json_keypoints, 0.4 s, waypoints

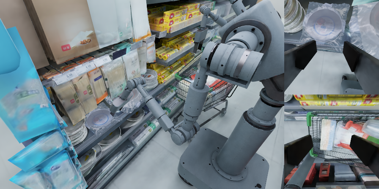R 396 -416 334, 2 -1 -100, 0 -100 1, 88. L 530 443 134, 47 4 -88, 9 -100 0, 62. Camera -89 891 850, 52 -60 -61, -76 -65 0
{"right": {"points": [393.3, -414.3, 453.9, 396.0, -361.9, 333.3, 396.1, -469.5, 334.6]}, "left": {"points": [474.1, 437.9, 239.9, 533.9, 402.0, 133.9, 526.7, 484.1, 134.1]}}

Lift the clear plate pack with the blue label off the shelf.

{"right": {"points": [393.0, -414.0, 453.9, 395.7, -361.8, 333.2, 395.9, -469.3, 334.6]}, "left": {"points": [475.8, 449.0, 189.4, 548.9, 421.2, 90.8, 538.4, 496.7, 91.1]}}
